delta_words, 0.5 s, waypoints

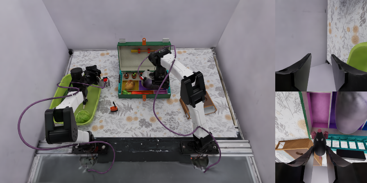R 150 869 563, 3 99 -10, 2 10 99, 22. L -270 784 629, 45 35 83, -1 92 -38, 40. Camera 972, -2 86 52, 100 3 0

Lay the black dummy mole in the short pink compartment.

R left 14 down 3 away 8 tipleft 2 close 22 L right 0 tipaway 0 open 1
